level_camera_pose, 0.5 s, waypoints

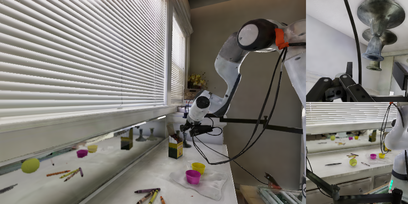R 243 211 1024, -3 59 81, -96 22 -20, 61. Camera 330, 0 2 100, 100 -1 0
R561553506497559581404522480061

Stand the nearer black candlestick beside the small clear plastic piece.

R559555510500558581405524483062
